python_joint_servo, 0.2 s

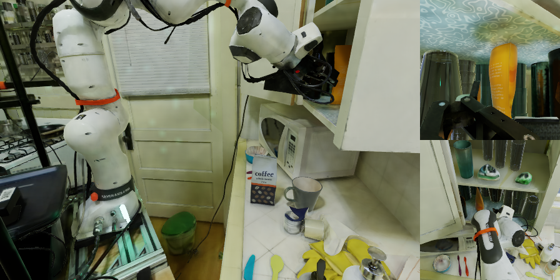R joints -27 -3 6 -119 79 164 -88, 654 -258 442, 87 -5 -48, 6 100 -1, 88. Camera 6 -685 529, 44 82 -37, 88 -48 -4
arm.servo_j([-0.471, -0.056, 0.106, -2.078, 1.386, 2.858, -1.533])
arm.gripper.move(0.088)

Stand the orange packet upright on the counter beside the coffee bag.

arm.servo_j([-0.470, -0.033, 0.109, -2.054, 1.370, 2.861, -1.516])
